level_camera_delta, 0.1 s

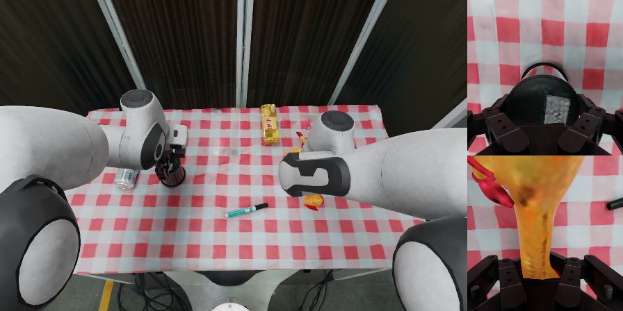R 224 793 346, 0 100 0, -100 0 4, 0. L -213 780 397, 0 100 0, 1 0 -100, 81. Camera 867, 0 87 49, 100 0 0

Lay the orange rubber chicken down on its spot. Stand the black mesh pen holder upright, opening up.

R499500501500500500499 L500485499500500500460
